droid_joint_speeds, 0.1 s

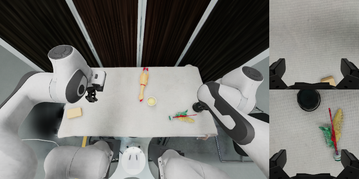R joints -6 -25 -11 -152 -4 129 33, 379 -361 242, 3 1 -100, -100 2 -3, 85. L joints 1 -41 1 -153 0 113 45, 333 256 315, 1 -2 -100, -100 -3 -1, 85. Camera 121 19 896, 40 4 -92, 11 -99 0

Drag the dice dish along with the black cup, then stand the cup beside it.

[-0.02, 0.69, -0.25, 0.33, 0.18, 0.34, -0.41, 0.00, 0.00, 0.00, 0.00, 0.00, 0.00, 0.00, 0.00, 0.00]
